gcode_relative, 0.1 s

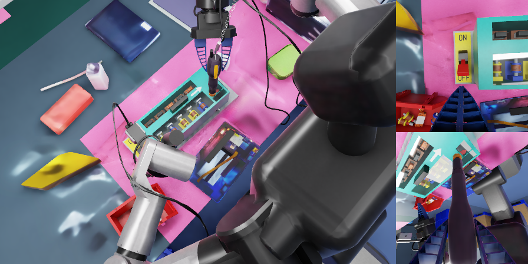R 374 -97 275, -49 45 -74, -72 -69 6, 42. L 353 200 130, 37 -2 -93, -5 -100 0, 0. Camera 62 298 1150, 23 -24 -94, -73 -69 0

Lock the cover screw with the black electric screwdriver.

T1 G91 G1 X0.0 Y-0.7 Z0.3 A-0.1 B0.0 C-4.4 S0.0
